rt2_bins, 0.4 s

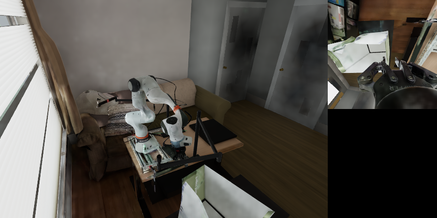R -532 -130 507, -15 -22 -96, 98 6 -17, 40. Camera -1260 355 1362, 81 -37 -46, -42 -91 0

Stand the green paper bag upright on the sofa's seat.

0 119 107 125 123 132 140 139
